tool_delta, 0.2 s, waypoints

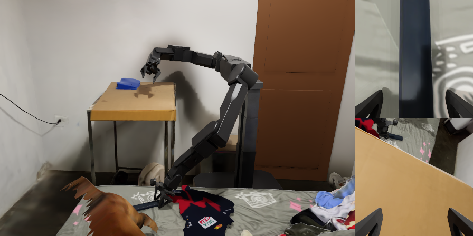R -181 443 1926, -17 61 -77, -84 -49 -21, 70. L -100 960 1362, -53 82 -21, -37 0 93, 70. Camera 585, 0 34 94, 100 0 0

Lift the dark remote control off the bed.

R500500500500500500501 L499503501499500500501
